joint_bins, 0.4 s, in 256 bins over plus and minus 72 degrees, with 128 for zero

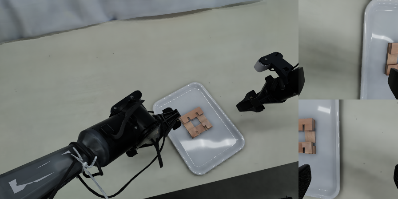R joints -19 99 -54 27 51 -55, 296 -308 100, 11 34 -94, 38 -89 -27, 99. L joints -52 106 -67 2 42 -80, 236 -9 102, 17 -18 -97, 37 -90 23, 99. Camera 78 21 653, 42 -6 -90, -13 -99 0

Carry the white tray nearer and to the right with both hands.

128 128 128 128 128 128 255 128 128 128 128 128 128 255
